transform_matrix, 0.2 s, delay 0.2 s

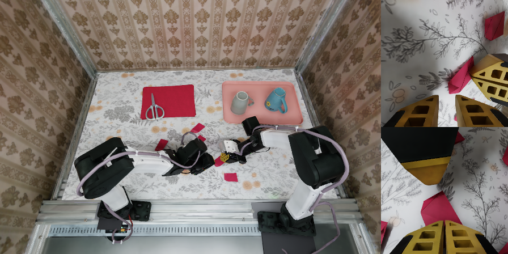R 236 -73 16, -20 73 -65, 97 26 -1, 0. L 205 -16 24, 27 -59 -76, 32 -69 65, 14. Camera -93 20 851, 49 6 -87, 8 -100 -2
right matrix: -0.165 0.965 -0.204 0.236 0.628 0.262 0.733 -0.073 0.760 -0.007 -0.649 0.016; gripper: 0.000
left matrix: 0.908 0.319 0.270 0.205 0.418 -0.687 -0.594 -0.016 -0.004 0.652 -0.758 0.024; gripper: 0.014

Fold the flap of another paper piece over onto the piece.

right matrix: -0.168 0.965 -0.200 0.236 0.642 0.260 0.721 -0.075 0.748 -0.007 -0.663 0.010
left matrix: 0.907 0.321 0.274 0.208 0.422 -0.686 -0.593 -0.023 -0.003 0.653 -0.757 0.025; gripper: 0.015
